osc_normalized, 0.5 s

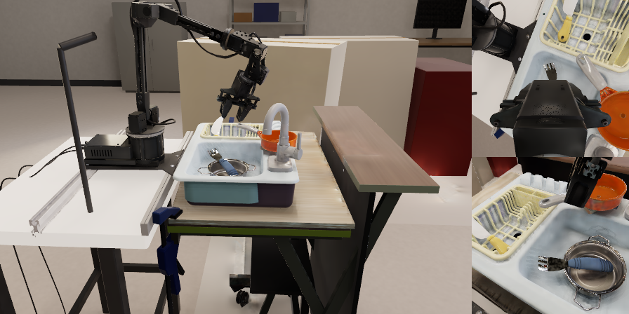R 231 -52 178, -39 20 -90, 88 36 -30, 36. Camera 261 -900 421, -2 92 -39, 100 2 -1

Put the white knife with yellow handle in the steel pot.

[0.116, 0.303, -0.047, -0.122, 0.185, -0.127, -0.31]
